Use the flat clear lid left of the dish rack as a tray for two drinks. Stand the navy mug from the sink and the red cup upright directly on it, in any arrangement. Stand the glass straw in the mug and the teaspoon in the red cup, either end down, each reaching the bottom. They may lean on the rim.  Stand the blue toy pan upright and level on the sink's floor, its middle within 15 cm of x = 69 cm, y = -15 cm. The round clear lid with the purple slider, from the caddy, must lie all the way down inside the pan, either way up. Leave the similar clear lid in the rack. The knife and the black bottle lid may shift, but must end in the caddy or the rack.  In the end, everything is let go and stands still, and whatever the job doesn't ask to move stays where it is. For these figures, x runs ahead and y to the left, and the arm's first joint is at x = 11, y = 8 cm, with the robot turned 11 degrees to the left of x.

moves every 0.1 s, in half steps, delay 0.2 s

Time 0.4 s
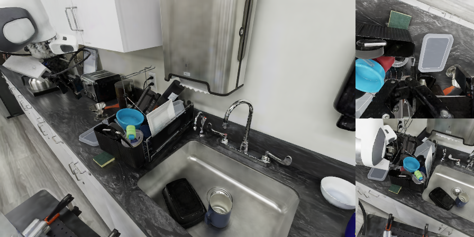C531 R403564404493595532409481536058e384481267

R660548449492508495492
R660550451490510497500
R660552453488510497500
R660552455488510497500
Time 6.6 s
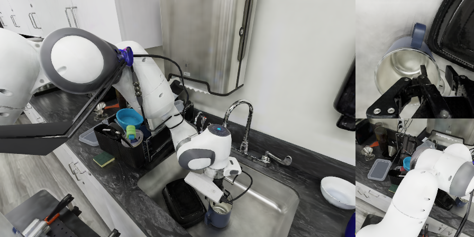C531 R532666363500600499426501567033e452518339

R500500498500500500478
R500500500500500500488
R498500500500500502494
R496502500500500502494
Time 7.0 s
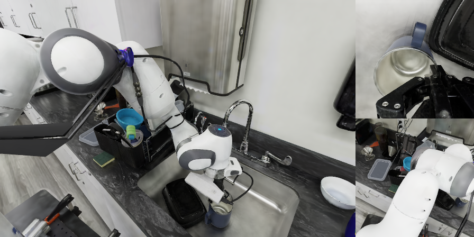C531 R532666363500600500426500567005e452518338

R496502500500500502494
R496502500
R496502500
R496502500
R496502500
hold
R496502500
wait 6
R496484500
R496464500
R496428500
R496394500
R500344498498496500494
R499306492498494498494
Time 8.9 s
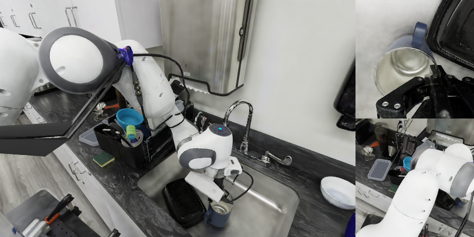C531 R532664363499600501426499567005e452517338

R489282491498492498494
R474274492498492498494
R460276495498492498494
R450280498496492498494
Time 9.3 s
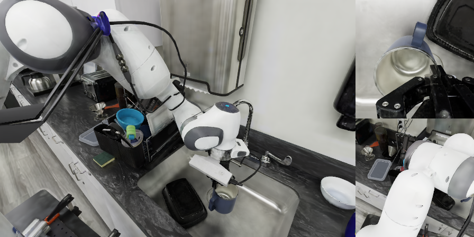C531 R535642365499600501423498563005e445506333

R438288504496490498494
R429294509498490498494
R417304516498490496494
R408312520498490496494
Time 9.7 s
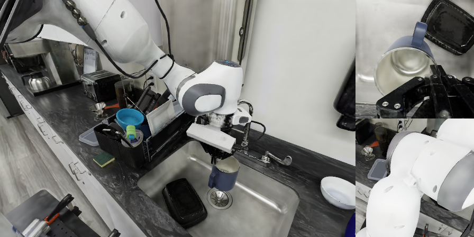C531 R531612367499600501419498558005e434492325

R394324529498490496494
R383334536498490496494
R370350545500488496494
R362362550500488496494
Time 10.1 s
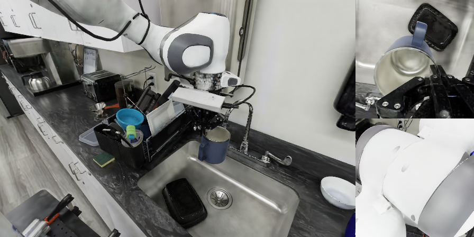C531 R520586374499600501414498552005e421483316

R352382556500488496494
R348396557498490496494
R343414561498490494494
R341428563498492494494
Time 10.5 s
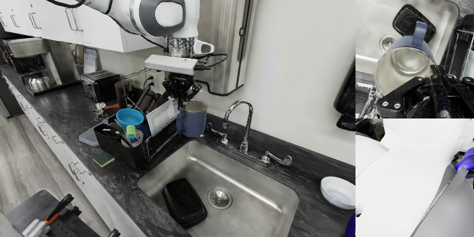C531 R501567385498600502410497544005e411478307

R339442565498492494494
R339452565500492494494
R341464565500492494494
R343472567500494494494
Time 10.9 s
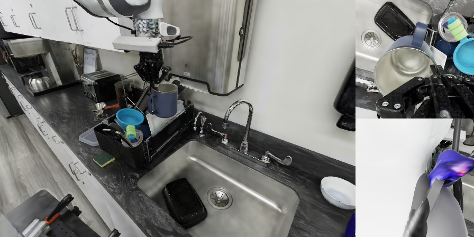C531 R477558398498600502407497537005e404477303

R343482567500494496494
R341486571500494496494
R340492573500494496494
R342496577502494498494
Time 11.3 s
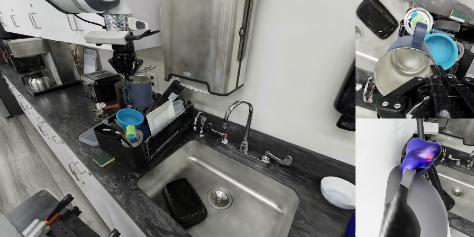C531 R452555411499600502405499531005e399476302

R344504583502494498494
R349508592504494498494
R353516600504494498494
R354522606506492498494
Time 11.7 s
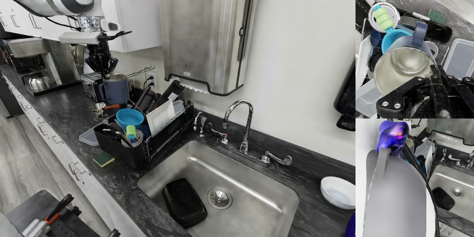C531 R426556421500600500403500524005e397476305

R356534608506492498494
R358542610506490498494
R364560607506490498494
R370572605506492496494
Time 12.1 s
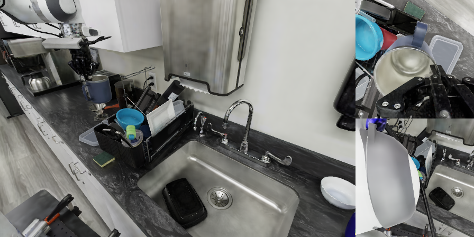C531 R402562434499600500401499517005e396478314

R387596598506492494494
R397612591506494494494
R420634577506492494494
R439650566506492494494
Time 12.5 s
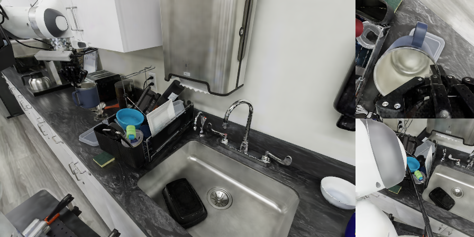C531 R381575445498600500400498510005e395483327

R466650550506494494494
R483644537506496494494
R496624526506498494494
R503608518509500493494
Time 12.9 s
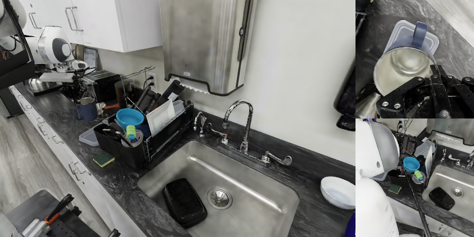C531 R371599452497600500400497504005e394490341

R505582512509502493494
R505562508509502493494
R505540508509502493494
R505524508509502493494
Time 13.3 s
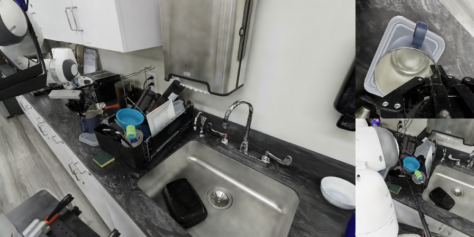C531 R371618454497600500400497502005e395497350

R506516506509504493494
R506512506509504493494
R506510504507502492494
R506510504507502492494
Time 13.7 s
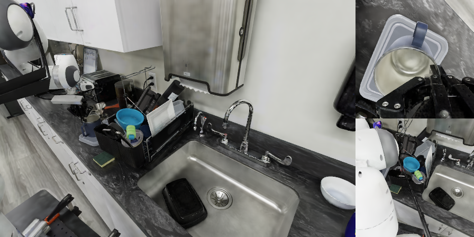C531 R371623454497600500400497502005e395499352

R506510504507502492494
R506510504507502492494
R506510504507502492494
R506510504507502492494
R506508500504502494530
R504508498504502496530
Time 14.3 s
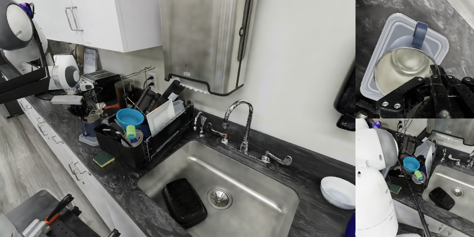C531 R371623455498600501400498503005e395499352

R506506496502500498528
R504498496500500498519
R500490498500500500509
R498488500
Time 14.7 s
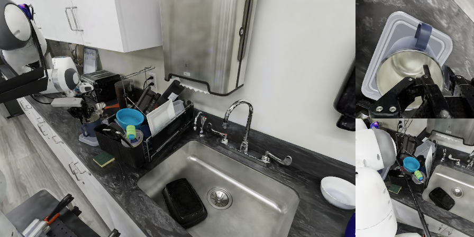C531 R371625455500600503400500503031e394499352

R498488500
R498488500
R498490500
R496494498
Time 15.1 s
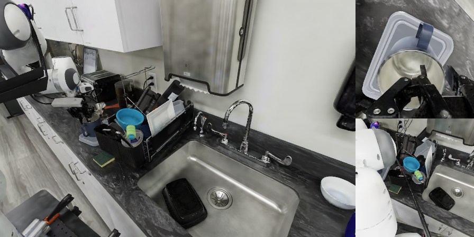C531 R372625455500600504400500503036e394499352

R496498496
R496500496
R498502496
R498502496
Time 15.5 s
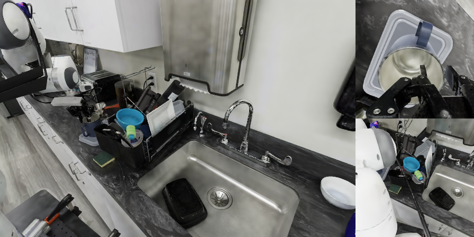C531 R372624455500600504400500503036e394499352

R500502496
R500502496
R500502496
hold
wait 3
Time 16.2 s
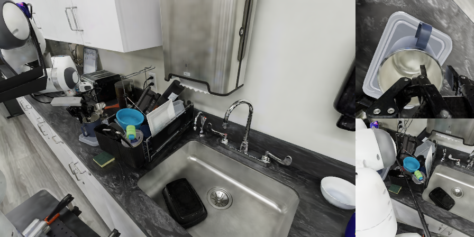C531 R371624455500600504400500503036e393498351

R500482500
R500464500
R504428498500500500520
R510396495500498502520
R533368480502494504516
R557356464504490506506
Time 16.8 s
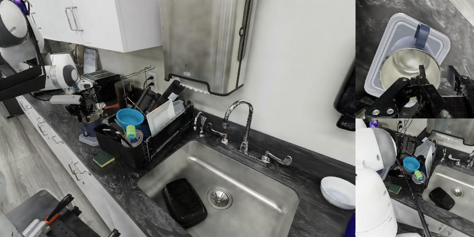C531 R371620454500600503400500504044e394497349

R580358446505486508500
R595368429505484508500
R606384413505484508500
R609394406505482508500
